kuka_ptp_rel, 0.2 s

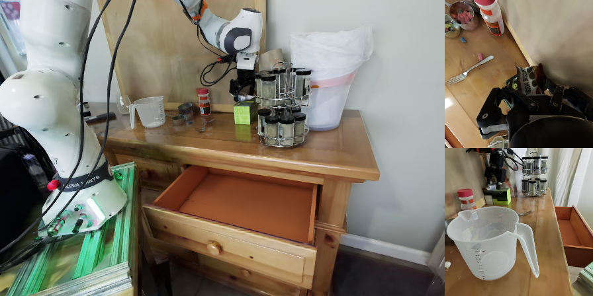R joints 1 27 24 -105 10 137 90, 602 306 93, 1 31 -95, 96 26 10, 84. Camera 217 -590 350, 25 85 -46, 94 -32 -10

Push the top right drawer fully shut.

GRIP(84.2)
